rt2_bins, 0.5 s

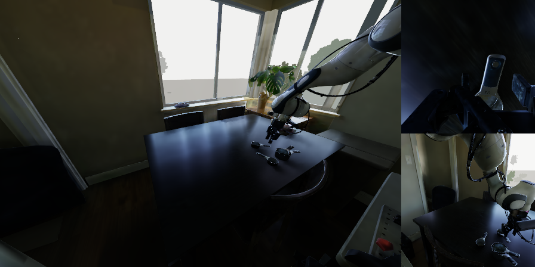R 614 -288 66, 11 16 -98, -80 60 0, 56. Camera 186 503 504, 79 -41 -46, -47 -89 0

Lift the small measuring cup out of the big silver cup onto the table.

0 84 109 142 111 134 188 91
